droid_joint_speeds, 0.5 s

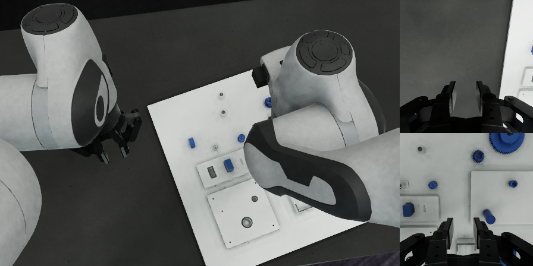R joints 12 -1 -3 -151 -1 151 -45, 427 -180 117, 2 -1 -100, 19 -98 1, 26. L joints 5 6 -18 -134 -5 126 -64, 437 131 146, -24 -5 -97, 17 -99 1, 26. Camera 157 26 1007, 31 -6 -95, -18 -98 0

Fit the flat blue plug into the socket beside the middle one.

[0.10, 0.16, 0.10, 0.15, -0.02, 0.01, 0.22, 0.70, 0.09, -0.18, 0.11, -0.16, 0.04, 0.14, 0.18, 0.69]
